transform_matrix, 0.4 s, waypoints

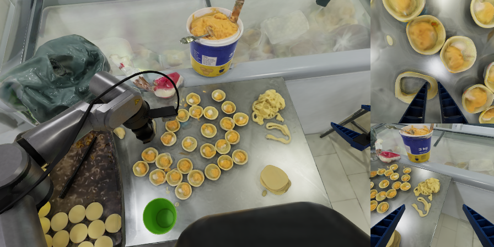R 337 -425 236, 75 27 -60, 35 -94 1, 101. L 453 109 17, 2 -17 -98, -99 -17 1, 17. Camera 143 28 755, 41 -6 -91, -14 -99 0
right matrix: 0.562 0.348 0.751 0.337 0.214 -0.938 0.274 -0.425 0.799 0.007 -0.601 0.236; gripper: 0.101
left matrix: 0.169 -0.985 0.024 0.453 -0.970 -0.171 -0.173 0.109 0.174 0.006 -0.985 0.017; gripper: 0.017

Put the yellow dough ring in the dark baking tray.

left matrix: 0.167 -0.986 0.027 0.453 -0.970 -0.169 -0.173 0.109 0.175 0.003 -0.985 0.050; gripper: 0.010
